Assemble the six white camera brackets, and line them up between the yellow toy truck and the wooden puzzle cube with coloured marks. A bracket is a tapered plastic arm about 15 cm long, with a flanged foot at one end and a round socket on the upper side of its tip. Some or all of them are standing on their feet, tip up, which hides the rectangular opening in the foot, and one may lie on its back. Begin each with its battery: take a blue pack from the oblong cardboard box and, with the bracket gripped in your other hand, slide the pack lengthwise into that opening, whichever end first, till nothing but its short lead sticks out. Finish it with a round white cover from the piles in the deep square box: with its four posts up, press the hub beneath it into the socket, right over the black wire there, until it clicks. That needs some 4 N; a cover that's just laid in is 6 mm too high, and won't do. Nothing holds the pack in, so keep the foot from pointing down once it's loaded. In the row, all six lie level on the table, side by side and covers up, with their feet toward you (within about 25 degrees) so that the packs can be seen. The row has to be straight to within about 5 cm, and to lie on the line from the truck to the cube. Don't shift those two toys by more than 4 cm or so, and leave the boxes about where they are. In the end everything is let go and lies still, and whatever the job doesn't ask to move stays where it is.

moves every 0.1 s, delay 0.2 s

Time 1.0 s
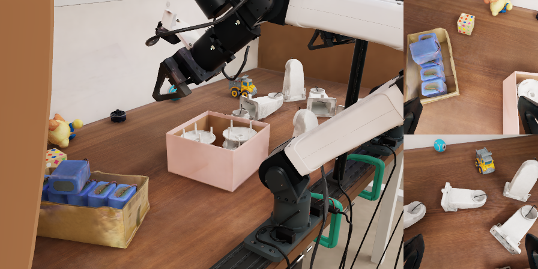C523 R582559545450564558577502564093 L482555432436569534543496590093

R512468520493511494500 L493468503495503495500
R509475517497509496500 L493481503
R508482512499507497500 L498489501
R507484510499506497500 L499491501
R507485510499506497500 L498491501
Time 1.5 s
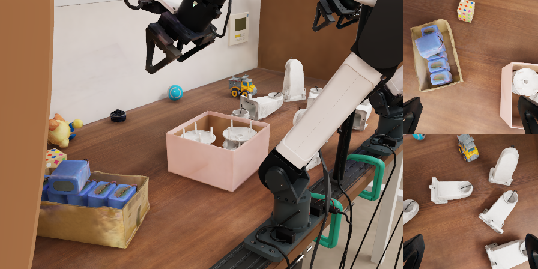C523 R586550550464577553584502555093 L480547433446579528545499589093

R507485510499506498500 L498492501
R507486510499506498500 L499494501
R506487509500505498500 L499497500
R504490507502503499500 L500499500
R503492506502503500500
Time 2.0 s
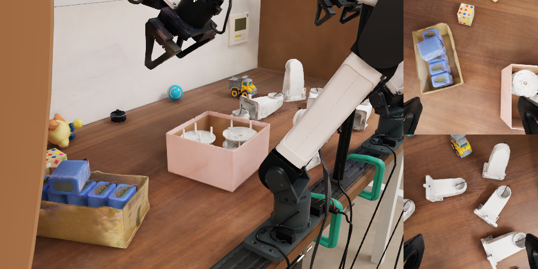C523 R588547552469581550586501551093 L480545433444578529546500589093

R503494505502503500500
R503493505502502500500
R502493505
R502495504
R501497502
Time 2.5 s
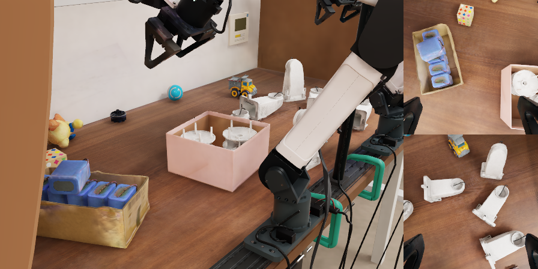C523 R589546553470581551587501549093 L480544433444578530546499589093

R501498501
hold
hold
hold
hold
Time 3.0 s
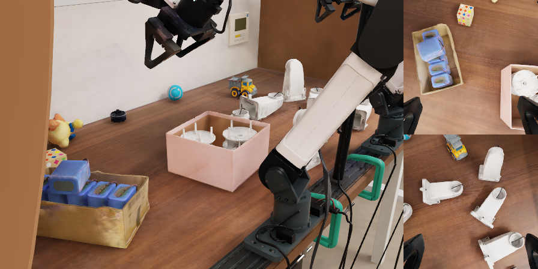C523 R589545554471580552587500549093 L480544433444578530546499589093

R501515505500505500500 L494512496500498499500
R502529510500509500500 L488523492499496498500
R504543512499513499500 L484534489499496498500
R505536506498511499500 L490529493498498498500
R505535505498511499500 L491530493498498497494
R504536508500512500500 L487531492499498498494
R504545509499514500500 L485538489498496497500
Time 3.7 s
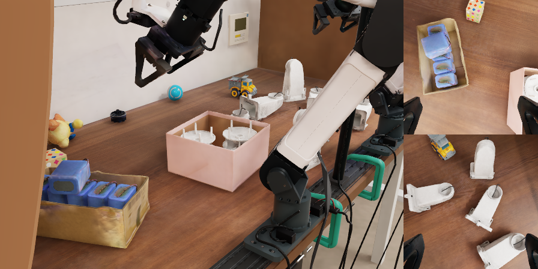C523 R590556559478580556593500537093 L474553430443578525540499591090

R504536504498511499500 L491531493498498497500
R504536505498511499500 L491532493498498496500
R503539509499512500500 L487534491499497497500
R504549509498514499500 L485541489498496496500
R505540503497511498500 L491534492498498496500
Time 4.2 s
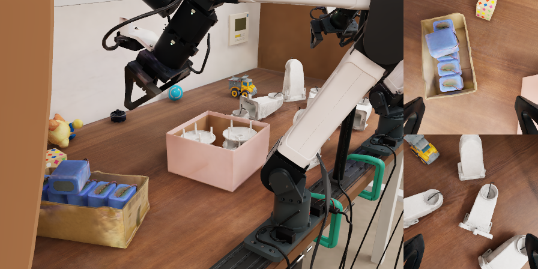C523 R592569564486579560598501522093 L468563425442579521534500594088

R505538504498511498500 L492533492498498496493
R504540507499512499500 L488534491499497497493
R505549508498514499500 L487541489498496496500
R506540502497511498500 L493535492498498495500
R506538502498511498500 L494534492498498495500
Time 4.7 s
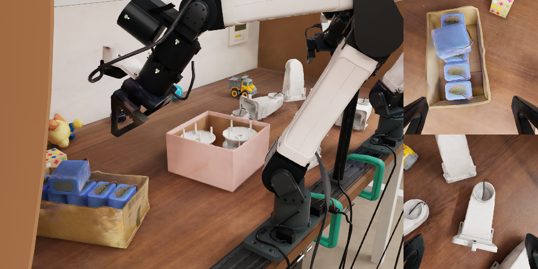C523 R593584570496579561600501505093 L461575421443580517529500596081

R505537505500511499500 L491533491498497497500
R505542503498512498500 L492536491498497496500
R506539500497511498500 L495534491498497495500
R505526498498507499500 L498524493498498496500
R504516495499504499500 L502523496498499495500
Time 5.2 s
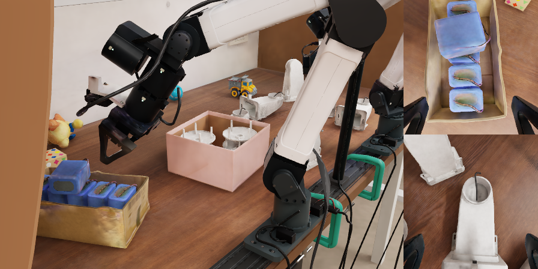C523 R595597574505580560600501491093 L456585418445582514525501597081

R503510494 L503523497498500494500
R503509494 L504524497498500494500
R502509494 L504523497498500494500
R502509493 L505520498498500495500
R501507494 L504519498498500495500
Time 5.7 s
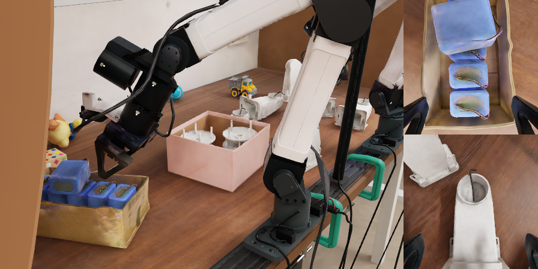C523 R595599574507580560599501487093 L456591418449585512524500597081

R500504497 L504518498498500495500
R500502499 L504519498498500495500
L504516498499499496500
L503512498
L504510498
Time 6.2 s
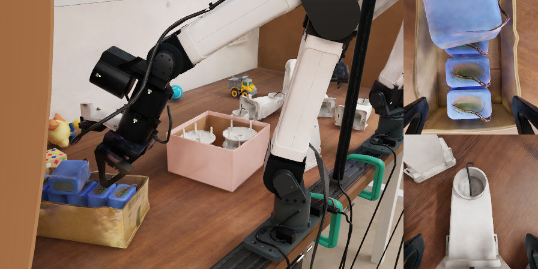C523 R596601572508580559599500487093 L456595418453588512524500597081

L504510498
L504509498
L504509498
L503508498
L502505499
L501503499
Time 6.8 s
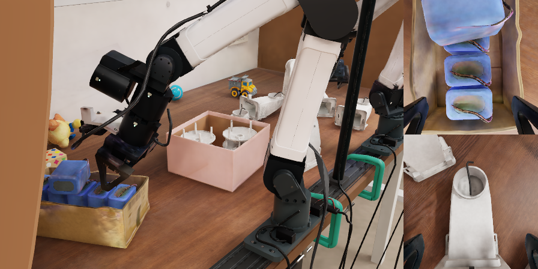C523 R596601572508580559599500487093 L456597417454588511524500597081

hold
hold
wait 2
L499503499499498500500
L498505498499496499500
L500511498499496497500
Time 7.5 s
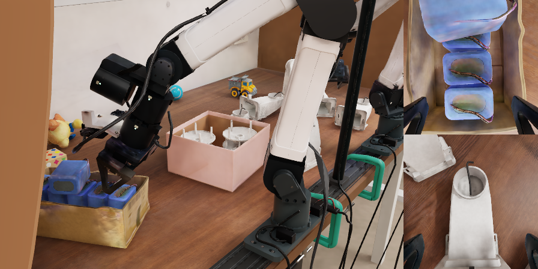C523 R596601572508580559599500487093 L456597417454588511524500597081

L502514499499498495500
L504517499499499494500
L505519500499499493500
R500512509 L504516500499499494500
R501524518502500500500 L503512500499500495500
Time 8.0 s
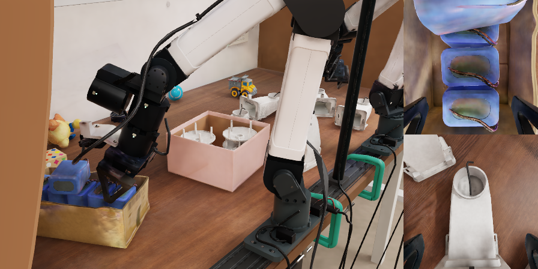C523 R596601572508580559599500487093 L457603417460591509521500598081

R503524513 L502506500
R507526512497499498500 L500502500499500499485
R506525519 L500500500499500500485
R505525520 L500500500499500500460
R503522516498498499500 L500500500499500500460
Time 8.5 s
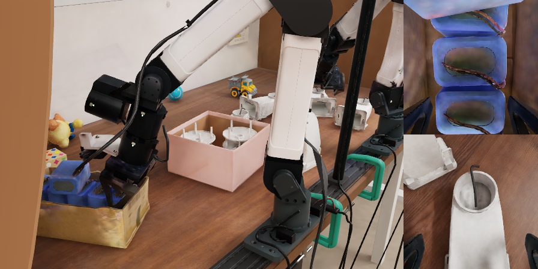C523 R596610580508578562599501486093 L458607416464593508521499598067

R501516511498498500491 L500500500499500500460
R501510508498498500491 L500499500499500500460
R499501508500498501486 L498490500500500503460
R499498507500499501490 L495481500500500507490
R499497506500499501460 L494471501501500509490
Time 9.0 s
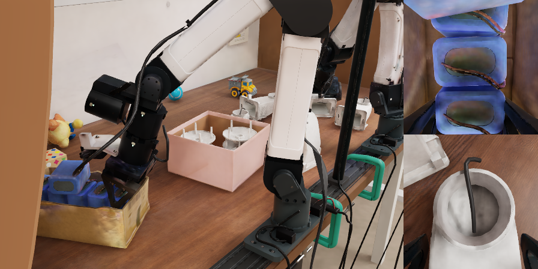C523 R597617583509579560599499487079 L458607416464593508521499598057

R499496507501499501460 L493461501501500510490
R498497506501499501460 L493454502502500509490
R499497506500499501460 L488448503502500509490
R498480505500499501460 L484442504502500510490
R498463504 L484441504502500509490
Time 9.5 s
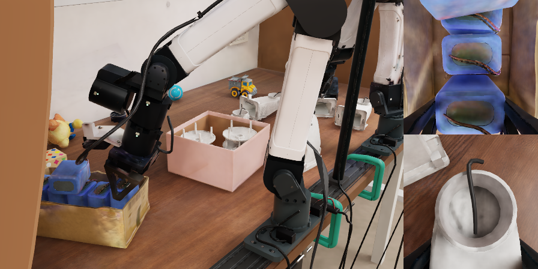C523 R597617583508580560599499488062 L459599416462592507520500598057

R492449501502499502490 L491447508503503510490
R486441502505499504490 L497453513505505511490
R485448500504499504490 L502460515505507511490
R480454493502499504490 L508464522506510512490
R478455489501499504490 L513467527508513512490
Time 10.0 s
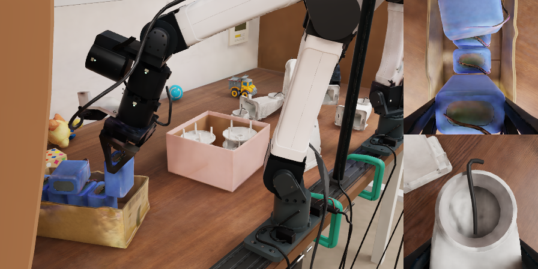C523 R596604581509583555599497489062 L459587416458590508521501598057

R475452488501499504490 L520471531509515511490
R481460494503501505490 L518481525508513508490
R480462492503501505490 L520484525508514507490
R480463485500501504490 L522484526508515507490
R475458482500500504490 L525480531509517509490
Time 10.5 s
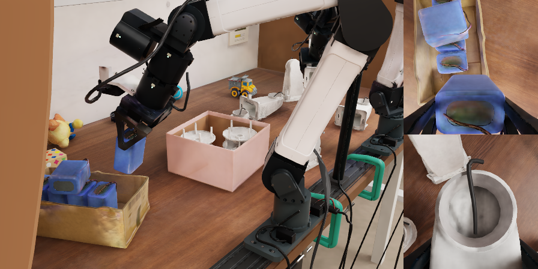C523 R589592576506586550600497493062 L465580423451585519532498595057

R480462490503501505490 L519482526508514508490
R479464488502501505490 L519483525508514508490
R479466482499501504490 L521483527508515508490
R473464479498500504490 L525480530509516509490
R478472486500501505490 L519481525509514508490
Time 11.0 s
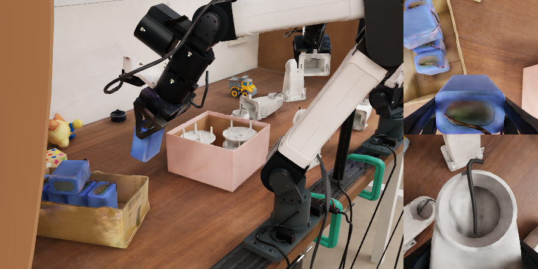C523 R581581568504590544600497497062 L473577431449580531545495589057

R477478484498501504490 L520482525509513508490
R476480478495500503490 L522483527509514508490
R470477474495499504490 L527481530509516509490
R476480481497500504490 L520482523509513508490
R475483480496501504490 L520482522509512507490
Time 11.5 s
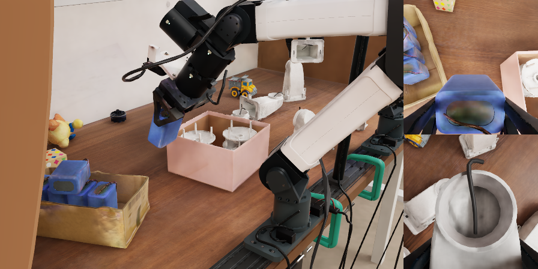C523 R571571560501592539600498501062 L481573440448573544560494580057

R474485476494500503490 L523483524509513507490
R468484471493499504490 L527481528510515507490
R475486477495500504490 L521482521509511506490
R475489476495500504490 L520483520509510506490
R474491473493500503490 L522483522509511507490
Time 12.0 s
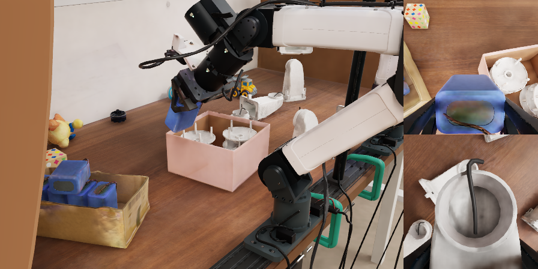C523 R560566551498595531600501505062 L490569447451566557572493569057

R468492468492499503490 L526482524509513508490
R476494475494500503490 L519484517507509506490
R476497474494500503490 L518484516507508506490
R475499471493500502490 L519483518508509507490
R469501466491498502490 L524481521509511508490
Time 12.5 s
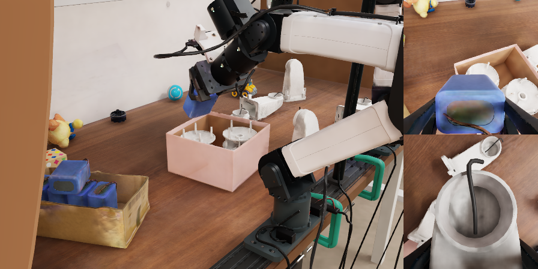C523 R550564542495597523600503508062 L498566456457559569582494557057

R477501473493499502490 L518483515507508506490
R478504473493500502490 L517484514507507506490
R477506471492499502490 L519483516508508507490
R472509466491498501490 L524481520509511508490
R479508472492499501490 L517483514508508506490
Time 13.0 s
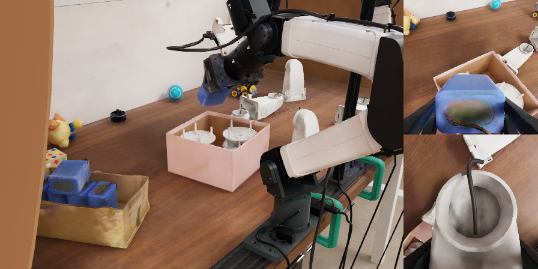C523 R538566532492599513599506512062 L507563464464550578590497544057

R480511473493499501490 L517484513507507506490
R479514473493499501490 L520483516508509506490
R475517470492499501490 L523482519508511507490
R479514475494499501490 L517485514506508506490
R483512479494500502490 L515487511505507505490
